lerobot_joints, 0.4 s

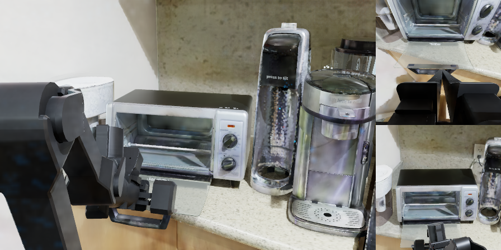R joints 15 76 23 19 12 7, 346 56 83, 84 1 -54, 1 -100 1, 0. Camera -254 -199 450, 92 23 -31, 24 -97 0
{"j1.pos": 15.2, "j2.pos": 75.7, "j3.pos": 22.9, "j4.pos": 19.5, "j5.pos": 12.3, "j6.pos": 7.5, "grip.pos": 0}

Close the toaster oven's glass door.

{"j1.pos": 23.0, "j2.pos": 113.1, "j3.pos": 14.7, "j4.pos": 68.2, "j5.pos": 19.4, "j6.pos": 10.5, "grip.pos": 0}
